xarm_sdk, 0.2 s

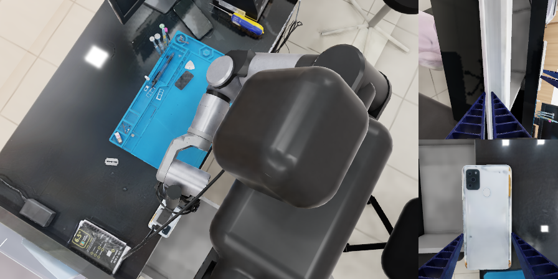R 203 155 14, 1 34 -94, 100 -2 0, 77. L -47 188 -67, 86 14 -49, 50 -3 87, 11. Camera 117 88 1089, 9 -15 -99, -87 -50 0
right.set_servo_cartesian([202.8, 155.0, 13.9, 180.0, -20.0, 89.0])
right.set_gripper_position(634)
left.set_servo_cartesian([-46.9, 188.3, -67.2, 119.4, -5.2, 96.1])
left.set_gripper_position(91)

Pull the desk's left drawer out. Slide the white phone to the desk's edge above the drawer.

right.set_servo_cartesian([197.9, 156.2, 13.0, 180.1, -19.9, 89.5])
right.set_gripper_position(579)
left.set_servo_cartesian([-53.2, 188.8, -69.0, 120.2, -5.6, 95.8])
left.set_gripper_position(0)
